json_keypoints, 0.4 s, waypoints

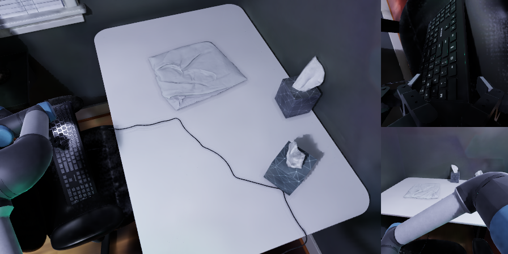R 592 435 -137, -9 -55 -83, 8 82 -56, 85. Camera 74 -173 961, 52 3 -85, 6 -100 0
{"arm": {"points": [602.4, 501.3, -37.3, 587.4, 391.7, -107.3, 596.2, 478.0, -166.0]}}

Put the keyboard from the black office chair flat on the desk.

{"arm": {"points": [602.0, 498.3, -36.3, 587.3, 388.7, -106.7, 596.2, 475.5, -165.2]}}
